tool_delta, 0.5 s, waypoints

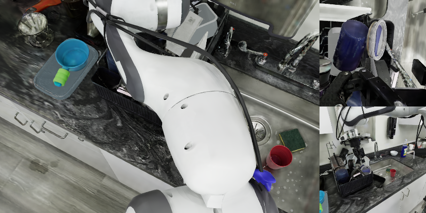R -20 742 414, -1 95 -30, -41 -28 -87, 62. Camera 1000, 0 92 40, 100 0 0

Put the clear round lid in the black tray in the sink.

R501486504501499505499
